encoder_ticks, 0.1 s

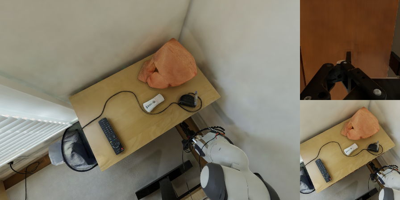R joints -47 85 -3 -89 125 120 -82, 467 -336 -305, 87 7 -50, 49 4 87, 64. Camera 490 -70 750, 24 -13 -96, -47 -88 0
1516,3017,2015,1031,3470,3409,1111,64

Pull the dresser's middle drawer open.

1514,2992,1981,972,3470,3442,1116,64
